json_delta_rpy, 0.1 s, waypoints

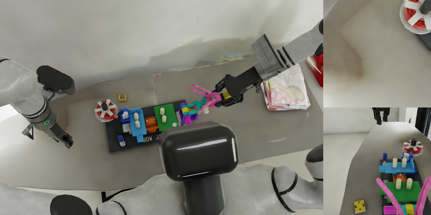R 310 -158 168, -4 75 -66, 100 5 -1, 33. L 279 304 133, 0 0 -100, -64 -77 0, 33. Camera -61 85 870, 47 -9 -88, -20 -98 0

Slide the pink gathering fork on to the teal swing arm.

{"right": {"position": {"x": 3.2, "y": -0.9, "z": -0.2}, "rotation": {"roll": -0.1, "pitch": -0.2, "yaw": -0.2}, "grip": 0.00}, "left": {"position": {"x": 0.3, "y": 0.1, "z": -0.2}, "rotation": {"roll": 0.0, "pitch": 0.1, "yaw": 0.1}, "grip": 0.54}}
